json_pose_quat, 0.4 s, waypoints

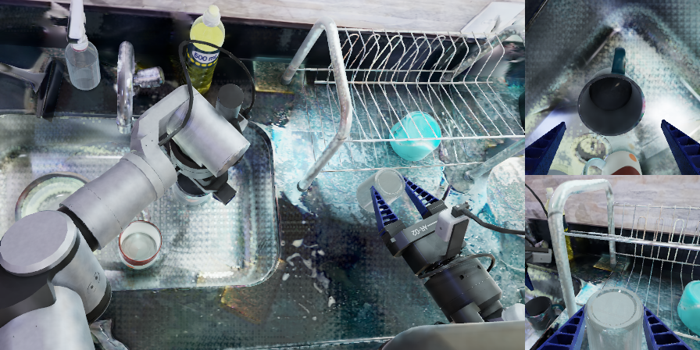R 384 -218 295, 91 38 -17, 38 -92 0, 54. L 458 77 114, 13 -12 -98, -71 -70 0, 103. Camera 147 191 1031, 31 -24 -92, -7 -97 23
{"right": {"position": [0.384, -0.218, 0.295], "rotation": [0.125, -0.751, -0.149, -0.631], "gripper": 0.054}, "left": {"position": [0.458, 0.077, 0.114], "rotation": [0.033, 0.919, -0.384, 0.082], "gripper": 0.103}}

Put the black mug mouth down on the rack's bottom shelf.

{"right": {"position": [0.444, -0.191, 0.297], "rotation": [0.151, -0.734, -0.174, -0.639], "gripper": 0.043}, "left": {"position": [0.461, 0.070, 0.065], "rotation": [0.032, 0.919, -0.385, 0.081]}}
